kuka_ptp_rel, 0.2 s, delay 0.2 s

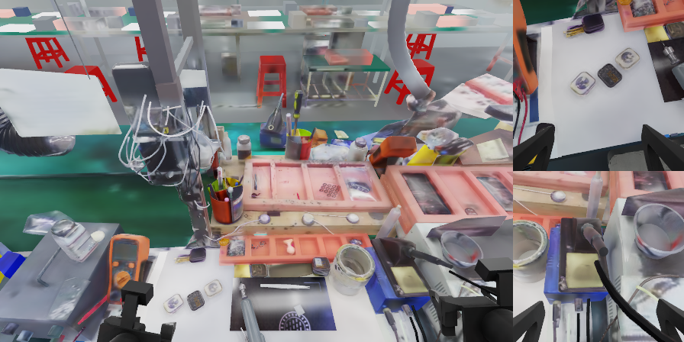R joints 40 -36 -15 150 -53 -54 -36, 359 -318 221, 79 -9 -61, 0 -99 14, 89. L joints -42 41 8 -149 64 54 -39, 318 258 163, 64 -9 -76, -15 -99 -1, 71. Torso joints -336. Base. Camera 158 60 709, 74 1 -67, 1 -100 0

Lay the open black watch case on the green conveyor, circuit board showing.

L: PTP_REL {A1 3.46, A2 5.98, A3 -2.81, A4 2.53, A5 0.69, A6 -1.20, A7 4.11}
L: GRIP(72.0)
